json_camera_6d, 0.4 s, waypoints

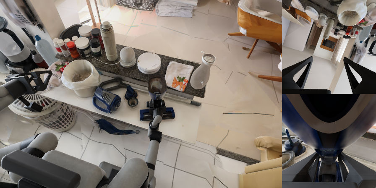R 96 29 1050, -4 -83 56, 99 -9 -5, 48. L -378 -74 622, 31 -55 78, -92 3 38, 89. Camera 999, 0 -53 -85
{"right": {"position": [0.096, 0.029, 1.050], "rotation": [-0.093, -0.556, -0.826, 0.995, -0.087, -0.053], "gripper": 0.048}, "left": {"position": [-0.378, -0.074, 0.622], "rotation": [0.231, 0.836, 0.498, -0.924, 0.029, 0.382], "gripper": 0.089}}

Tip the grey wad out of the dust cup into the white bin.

{"right": {"position": [0.092, 0.025, 1.053], "rotation": [-0.003, -0.528, -0.849, 0.996, -0.080, 0.046], "gripper": 0.003}, "left": {"position": [-0.378, -0.074, 0.622], "rotation": [0.231, 0.836, 0.498, -0.924, 0.029, 0.382], "gripper": 0.090}}
